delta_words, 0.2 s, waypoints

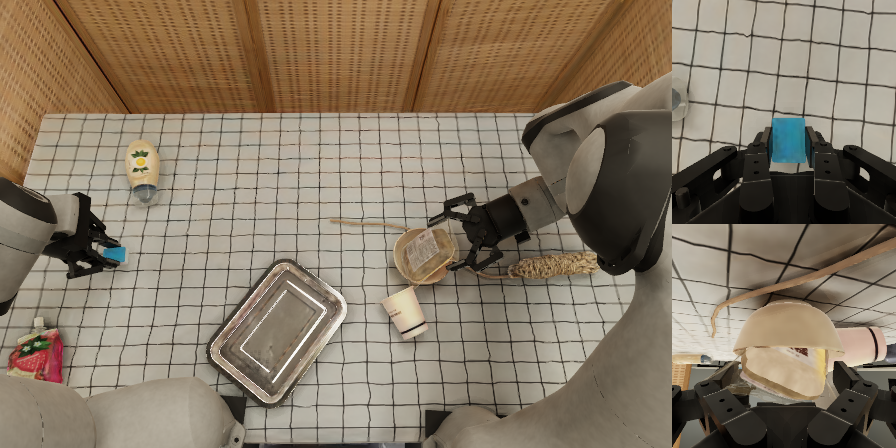R 207 793 280, -85 45 -28, 32 2 -95, 85. L -433 801 266, 29 96 4, 13 0 -99, 28. Camera 866, 1 93 38, 100 -1 0

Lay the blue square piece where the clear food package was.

R right 13 up 14 away 6 tipaway 0 open 1 L right 39 up 31 away 6 cw 3 tipright 1 close 28
